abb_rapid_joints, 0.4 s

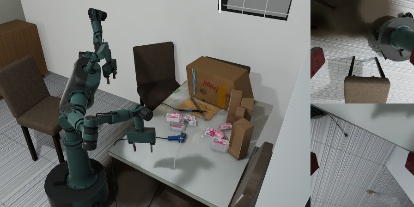R joints 52 28 143 103 -85 68 -37, 536 -462 196, 8 1 -100, 96 -26 8, 86. L joints -112 59 41 -154 -146 49 -48, 350 307 219, 3 -3 -100, -45 -89 2, 86. Base. Head -8 63. Camera 474 -1582 1271, 9 82 -56, 99 -11 0
T_ROB_R: MoveAbsJ [52.1,28.5,143.1,103.0,-85.4,68.1,-37.1], vmax, fine, tool0;
T_ROB_R: g_MoveTo 86.0;
T_ROB_L: MoveAbsJ [-112.3,58.9,41.2,-154.2,-145.8,48.8,-47.7], vmax, fine, tool0;
T_ROB_L: g_MoveTo 86.0;
Set_base [0.0,0.0,0.0];
Set_head [-8.0,62.9];

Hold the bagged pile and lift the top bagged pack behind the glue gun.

Set_base [19.2,0.0,0.0];
Set_head [-7.9,62.7];
